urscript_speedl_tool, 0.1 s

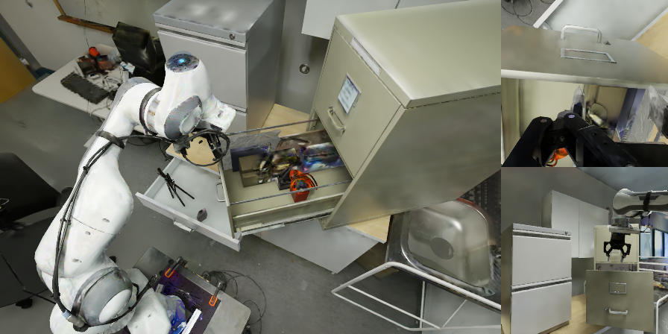R -115 640 512, 9 99 14, -35 -10 93, 61. Camera 1116, 0 82 57, 100 0 0

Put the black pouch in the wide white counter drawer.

speedl(in_tool([-0.085, -0.025, 0.070, -0.08, 0.03, 0.08]), a=5)
rq_move(59)
